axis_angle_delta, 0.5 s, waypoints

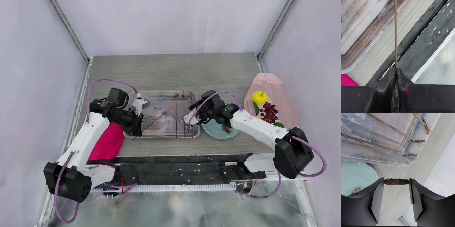R 308 -118 123, 49 44 -75, 65 38 65, 42. L 169 167 170, 5 -58 -81, -70 -60 39, 2. Camera -154 37 941, 47 -1 -88, -5 -100 -1

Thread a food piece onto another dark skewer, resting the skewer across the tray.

right position: 1.2 2.9 1.2; rotation: 0.20 -0.61 0.77 10.8; gripper: 4.0
left position: 0.2 -0.1 0.2; rotation: -0.34 -0.94 0.00 0.4; gripper: 0.0
